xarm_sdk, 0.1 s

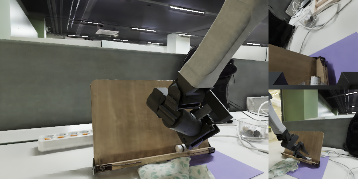R 406 -73 73, 29 -87 -39, -79 1 -61, 33. Camera -9 322 281, 91 -41 -10, -40 -91 3
arm.set_servo_cartesian([406.5, -72.9, 73.5, -122.9, -43.7, -137.3])
arm.set_gripper_position(384)

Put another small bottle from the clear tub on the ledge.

arm.set_servo_cartesian([383.3, -110.3, 130.9, -125.6, -47.8, -129.8])
arm.set_gripper_position(464)
